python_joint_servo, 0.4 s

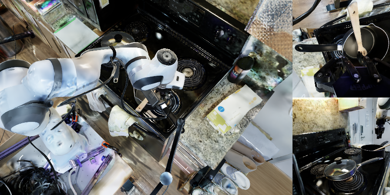R joints -7 -10 -19 -129 1 121 -11, 451 -211 237, 4 5 -100, 24 97 6, 38. Camera 73 -473 1190, 31 28 -91, 68 -73 0
arm.servo_j([-0.129, -0.167, -0.328, -2.250, 0.021, 2.108, -0.195])
arm.gripper.move(0.038)

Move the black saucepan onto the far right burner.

arm.servo_j([-0.139, -0.118, -0.342, -2.186, 0.030, 2.069, -0.179])
arm.gripper.move(0.039)
